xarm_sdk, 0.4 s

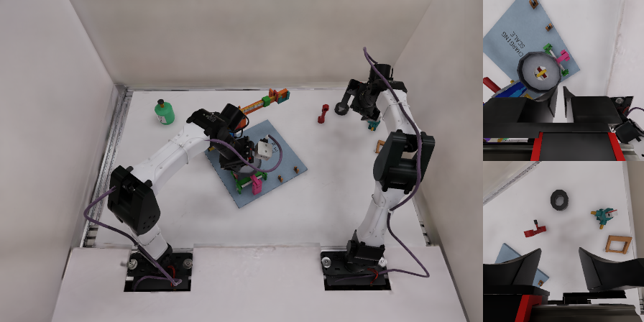R 507 -365 133, 55 -4 -83, -35 -92 -19, 82. L 261 56 170, -2 -49 -87, -100 6 -1, 15. Camera -169 41 950, 50 1 -87, -1 -100 -1
right.set_servo_cartesian([506.7, -364.7, 133.2, -167.0, -31.5, -27.8])
right.set_gripper_position(741)
left.set_servo_cartesian([260.7, 55.8, 169.7, -179.5, -29.1, -93.6])
left.set_gripper_position(135)

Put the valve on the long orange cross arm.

right.set_servo_cartesian([507.6, -423.6, 116.5, -176.5, -30.2, -28.5])
right.set_gripper_position(748)
left.set_servo_cartesian([260.7, 55.8, 169.7, -179.5, -29.1, -93.5])
left.set_gripper_position(138)
